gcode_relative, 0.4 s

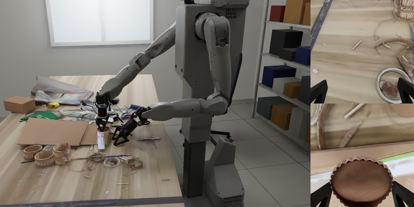R 632 -77 85, 2 -1 -100, 28 96 -1, 76. L 592 305 173, 77 11 -63, 0 -98 -18, 89. Base. Camera 713 1691 890, -23 -91 -34, -97 24 0

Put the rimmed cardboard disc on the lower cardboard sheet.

T1 G91 G1 X63.2 Y7.2 Z-14.5 A0.5 B-0.8 C-0.7 S69.1
